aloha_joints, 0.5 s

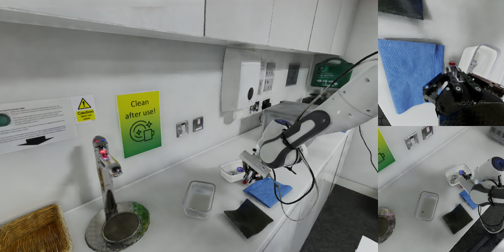R joints -2 8 -2 -138 13 165 71, 577 -41 20, 33 2 -94, 94 5 33, 18. Camera 165 658 555, 74 -59 -33, -62 -78 1
[-0.027, 0.142, -0.033, -2.402, 0.236, 2.878, 1.238, 0.20]

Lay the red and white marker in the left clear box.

[-0.019, 0.141, -0.040, -2.400, 0.220, 2.867, 1.263, 0.00]
